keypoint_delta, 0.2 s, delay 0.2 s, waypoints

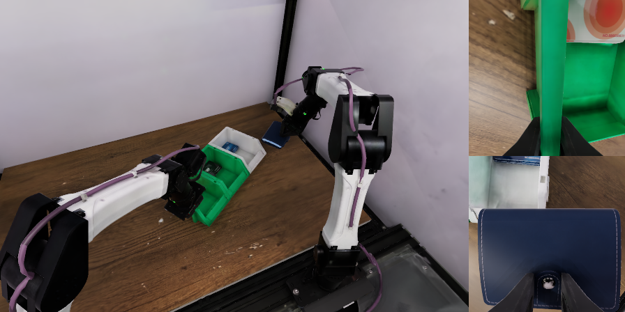R 168 557 652, -39 90 21, 48 0 88, 19. L -122 637 406, 8 96 26, 52 -27 81, 11. Camera 707, 0 72 70, 100 0 0

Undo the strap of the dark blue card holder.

R499502501507501509496501487 L505493495508500494520496511
